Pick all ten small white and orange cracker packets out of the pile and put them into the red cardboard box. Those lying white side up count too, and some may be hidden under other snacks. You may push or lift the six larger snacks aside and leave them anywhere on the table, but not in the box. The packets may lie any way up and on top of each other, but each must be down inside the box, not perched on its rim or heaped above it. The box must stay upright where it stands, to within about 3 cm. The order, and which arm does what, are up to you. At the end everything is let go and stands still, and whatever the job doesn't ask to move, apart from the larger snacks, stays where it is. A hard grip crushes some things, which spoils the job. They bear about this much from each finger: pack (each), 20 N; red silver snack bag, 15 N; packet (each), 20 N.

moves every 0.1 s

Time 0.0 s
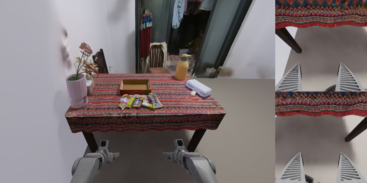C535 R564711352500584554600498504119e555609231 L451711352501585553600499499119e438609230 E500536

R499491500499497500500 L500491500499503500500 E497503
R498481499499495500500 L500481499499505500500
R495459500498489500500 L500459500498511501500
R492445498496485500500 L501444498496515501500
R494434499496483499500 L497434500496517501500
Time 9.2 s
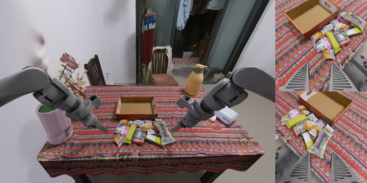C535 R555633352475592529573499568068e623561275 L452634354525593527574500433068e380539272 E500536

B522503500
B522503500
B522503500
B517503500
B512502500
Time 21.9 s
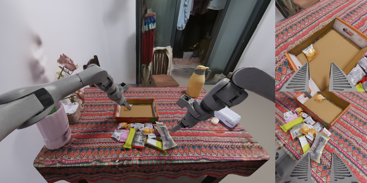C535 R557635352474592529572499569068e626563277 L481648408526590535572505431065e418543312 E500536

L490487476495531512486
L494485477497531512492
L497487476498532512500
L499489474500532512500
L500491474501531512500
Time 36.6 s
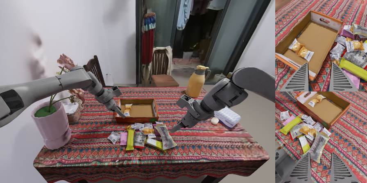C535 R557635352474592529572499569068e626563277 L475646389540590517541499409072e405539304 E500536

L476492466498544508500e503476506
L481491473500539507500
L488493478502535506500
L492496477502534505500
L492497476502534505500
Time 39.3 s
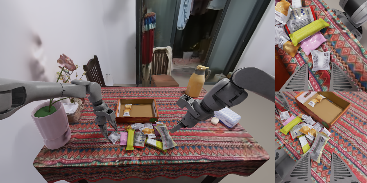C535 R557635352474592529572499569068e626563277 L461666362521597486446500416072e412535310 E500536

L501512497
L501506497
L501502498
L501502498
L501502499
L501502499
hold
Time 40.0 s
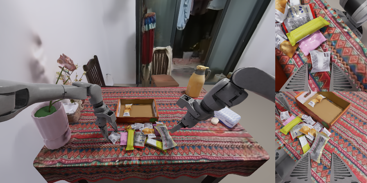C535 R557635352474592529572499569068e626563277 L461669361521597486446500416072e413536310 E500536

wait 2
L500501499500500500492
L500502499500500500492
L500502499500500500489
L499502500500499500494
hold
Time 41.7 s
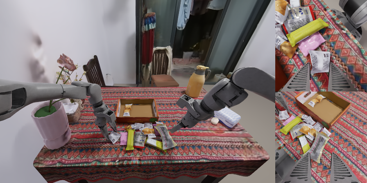C535 R557635352474592529572499569068e626563277 L461666361521597486447499415061e411534310 E500536

L509456514500489500500
L516450525501480499500
L520449531501474500500
L516461525501479500500e504475502
L512473517501487500500e505479503
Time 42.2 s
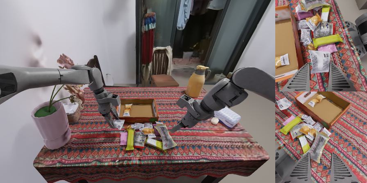C535 R557635352474592529572499569068e626563277 L468646370525597493479499402061e409524308 E500536

L506484511502495500500
L504492506
L503496502
L502497503
L502497502
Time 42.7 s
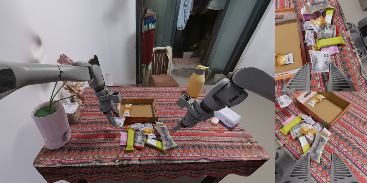C535 R557635352474592529572499569068e626563277 L469644372525597495481500402060e410522309 E500536

L501498502
L501499501
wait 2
L502499503500495500500
L504500506500490500500
L505501510499481500500
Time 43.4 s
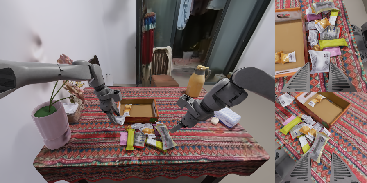C535 R557635352474592529572499569068e626563277 L470642375526596498492500400060e410522309 E500536

L507502514499473499500
L507504515499468500500
L506505513499467500500
L507506512499466500500
L506509511499466501500
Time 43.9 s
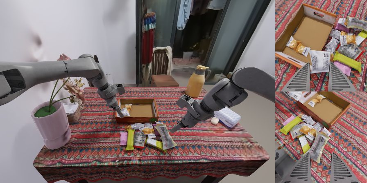C535 R557635352474592529572499569068e626563277 L476640386526595516548501412060e411526310 E500536

L505512509498467501500
L505514507497467500500
L505516506497466500500
L508517507497464500500
L509511513498459500500e524522510
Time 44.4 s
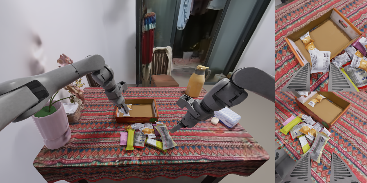C535 R557635352474592529572499569068e626563277 L479641394518595527583500444060e417539312 E500536

L510509516498453500500e527514511
L507522519498451501500e531504514
L502537517497451501500e537499516
L497540512498469502500e530500512
L498533510501487501500
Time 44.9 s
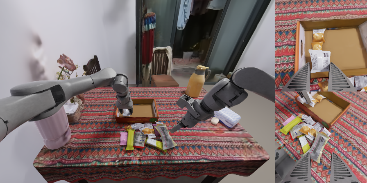C535 R557635352474592529572499569068e626563277 L482654400501595531600500496060e428542317 E500536

L501525504
L500522499
L500514499499500500511e506498502
L500507499499500500511e504496502
L501497504501500500508
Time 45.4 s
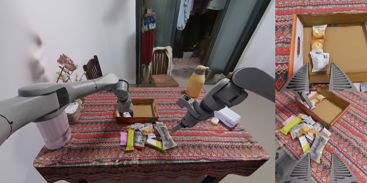C535 R557635352474592529572499569068e626563277 L482661400501595530600500497069e431543318 E500536

L501499502
hold
hold
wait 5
L499493499
L499484499
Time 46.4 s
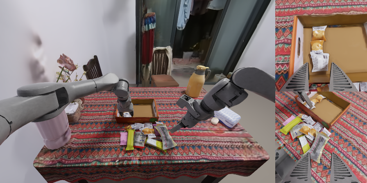C535 R557635352474592529572499569068e626562277 L482660400501595531600500497070e430542317 E500536

L500464499
Re505488500 L499448498500502500500e486468500
R493502503498502501500e500491508 L486455482501510500500e463466489
R487498511499504501500 L472464469502517500500
R468506514496509502500 L462483455502520499500
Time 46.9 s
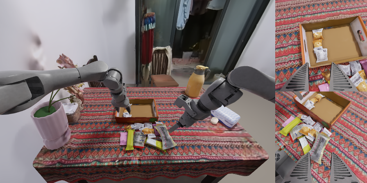C535 R553637353475593527576501566068e624562281 L477642390506595532598500481070e415532311 E500536

R452511515494512502500 L458493451502522499500
R442512521493514503500 L457499446501522500500e445488453
R439511524493515504500e465500542 L456500444500522500500e452489450
R441511523493514505500e467496537 L459497449500521500500
R446506526495514504500 L460500450500519500500
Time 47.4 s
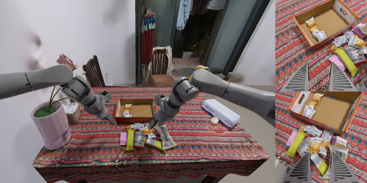C535 R526644361475595520589514544068e608566298 L459640366520593530583501444070e391527289 E500536

R461506517496510503500 L471502460499513500500
R473507507497506502500 L480502471499508500500
R489506502498503500500e496491508 L490501486499504500500
R498505499e502489505 L496501494
R502498504
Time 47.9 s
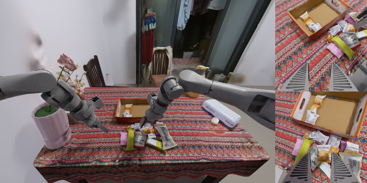C535 R516645364474595519591517537068e601566304 L452641357523594527576500436070e385525278 E500536

R502500502
R502502499
R502503499
R502502499
hold
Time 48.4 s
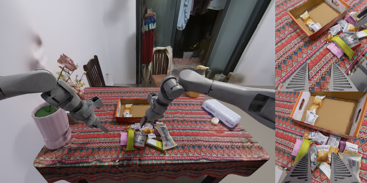C535 R517645364475595519591517537068e601565304 L452641357523594527576500436070e385525278 E500536

hold
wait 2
R500508499
R500515498
R501526498
R500532497e503501498
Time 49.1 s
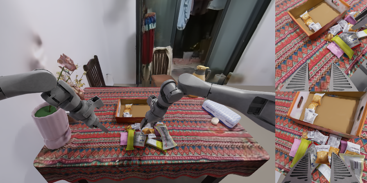C535 R516652363474595518591517537068e601567303 L452641357523594527576500436070e385525278 E500536

R500529497e503497499
R501515506
R502512506
R501515501
R501511499
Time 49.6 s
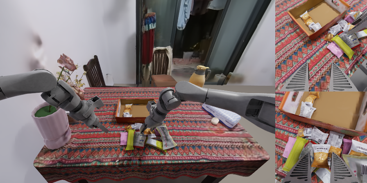C535 R517660363474595519591517537068e601567303 L452641357523594527576500436070e385525278 E500536

R501505499e502497501
R501503500e503496501
R500498504
R500499502
hold
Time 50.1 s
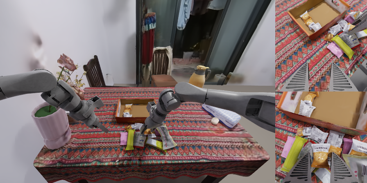C535 R517661363475595519591517537068e601567303 L452641357523594527576500436070e385525278 E500536

hold
R500501501500501500489
R500502501500501500489
R500502500500500500489
R500502499500500500495
hold
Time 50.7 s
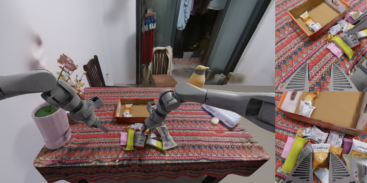C535 R517661363475595519592517536054e601566303 L452641357523594527576500436070e385525278 E500536

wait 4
R500492500
R500483500
R499465504501500498500e503476511
R498452509503500495500e500467518
R498455514504500494500
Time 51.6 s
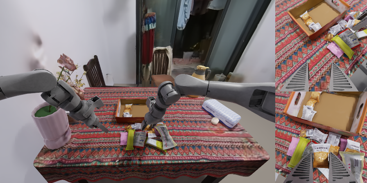C535 R517649364479596520592513536054e602559306 L452641357523594527576500436070e385525278 E500536

R496466512504499495500
R497484505502499497500
R497493502e499488505
Re501491503
R498495502
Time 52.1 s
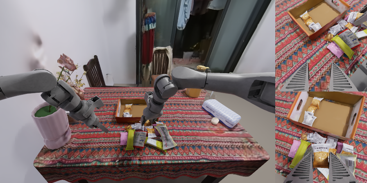C535 R517644366483596522593508537054e600554310 L452641357523594527576500436070e385525278 E500536

R498497500
R498498500
R499498501
R499498501
hold
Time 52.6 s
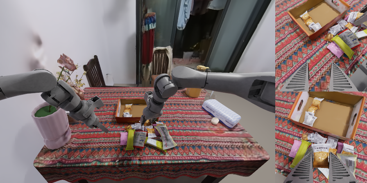C535 R516643365483596522593508537054e600553310 L452641357523594527576500436070e385525278 E500536

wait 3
R498500509502501501500
R496500517504501501500
R494501537508502501500
R490503550511503501500e489496508
R488503558514504502500e486497508
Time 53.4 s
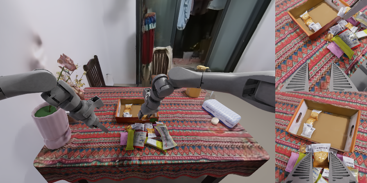C535 R512643382481592535594506535054e597554311 L452641357523594527576500436070e385525278 E500536

R488499564516504502500
R487501563515503502500
R487507559514503501500
R488509558514503501500
R487509558514503501500
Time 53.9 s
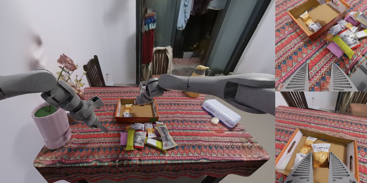C535 R506642415480578560595501530053e586558314 L452641357523594527576500436070e385525278 E500536

R489528546511502501500
R491547534508501500500
R496553514503501499500e468535489
R497546501e475530488
R499539493
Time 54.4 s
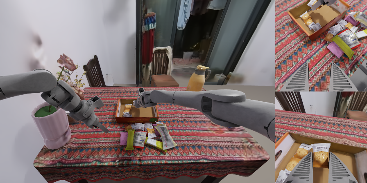C535 R502659428481571568596499528053e572570311 L452641357523594527576500436070e385525278 E500536

R500530494
R500516498500499499511
R501509497500499499511
R502505498500500499508
R502505498
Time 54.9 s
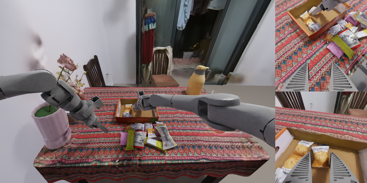C535 R502663427481571568596500528063e570572310 L452641357523594527576500436070e385525278 E500536

R502505498
R503505498
R502504498
R501502499
hold
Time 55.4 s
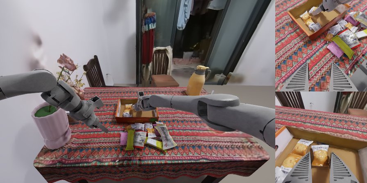C535 R502664427481571568596499528063e570572310 L452641357523594527576500436070e385525278 E500536

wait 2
R500492500
R500483500
R501461501
R501442501
R512447485496500500500
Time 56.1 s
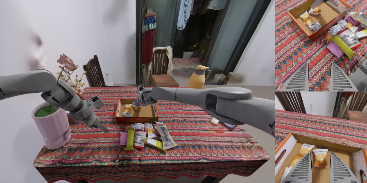C535 R503650424482572567596499528063e578567312 L452641357523594527576500436070e385525278 E500536

R524462467492500499500
R534481454490500497500e543492491
R537492450490500497500e540497486
R538505442488499497500
R538504443488500497500
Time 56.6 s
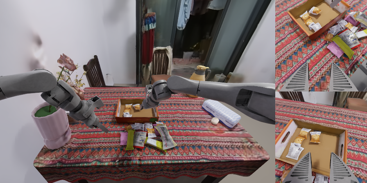C535 R519645399485584552596499528063e597562308 L452641357523594527576500436070e385525278 E500536

R538500447489500497540
R537498448489500497540
R537498448489500497524
R536497448490500497505
R535498450490500498500e530479482
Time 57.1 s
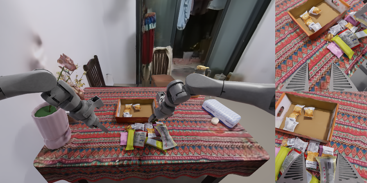C535 R537646371490593534596500529103e611557300 L452641357523594527576500436070e385525278 E500536

R534499451490500498500e527477483
R525494469494500498500
R516495481496500499500
R507498489
R503498496e503492500
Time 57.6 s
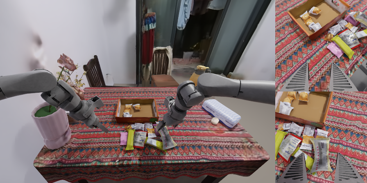C535 R546646358493596525596500528103e619552295 L452641357523594527576500436070e385525278 E500536

R500498499e501492502
R498495504
R497496502
R498498500
R498498501
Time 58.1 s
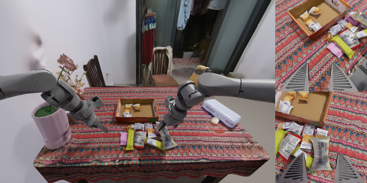C535 R547646358493597525596500528103e619550295 L452641357523594527576500436070e385525278 E500536

R499498501
hold
hold
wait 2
R500509500
R500517500
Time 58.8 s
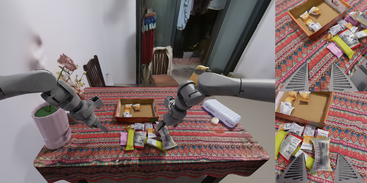C535 R546646359492596526596501529103e619550295 L452641357523594527576500436070e385525278 E500536

R501529499
R501537498e496506502
R501533497e497503503
R501519504
R501515505
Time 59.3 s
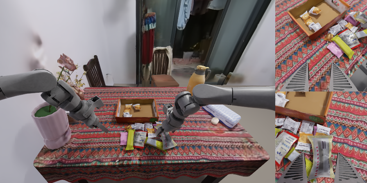C535 R546659359492596526596501528103e618553295 L452641357523594527576500436070e385525278 E500536

R502518500
R501512498
R502506498e499497502
R502504499e500496502
R500499503
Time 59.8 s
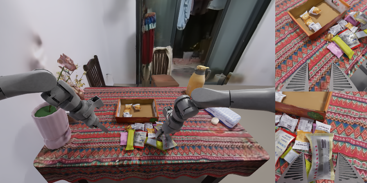C535 R546663358492596525596501528103e617553296 L452641357523594527576500436070e385525278 E500536

R500500502
hold
hold
R501502501501500499484
R501503501501500499484
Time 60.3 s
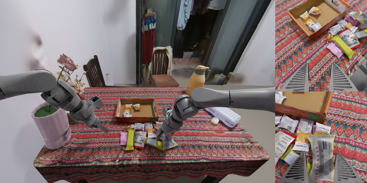C535 R546663359492596526596500528091e617553296 L452641357523594527576500436070e385525278 E500536

R501503498500500500487
R501502498499500500495
R501502498
R500502498
R500502498
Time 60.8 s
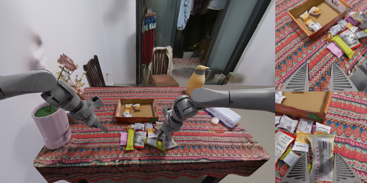C535 R546663359493596526596500528085e617553296 L452641357523594527576500436070e385525278 E500536

R500501498
R501501498
R500495499
R500489500
R502478502e505482502
R504469504e506477501
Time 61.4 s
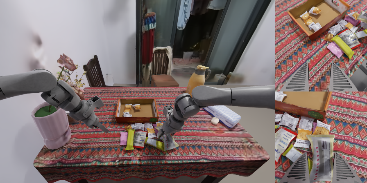C535 R547659356493597524596500528085e618550296 L452641357523594527576500436070e385525278 E500536

R505470511
R507479510
R505490505
R502494504
R500496503
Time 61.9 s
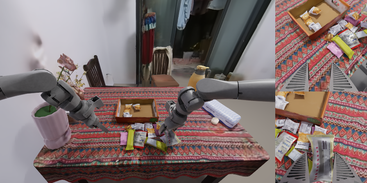C535 R549653358493597525596500528085e620546296 L452641357523594527576500436070e385525278 E500536

R499497503
R499497503
R499497503
R499497503
R499498502
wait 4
R510500503
R519500505
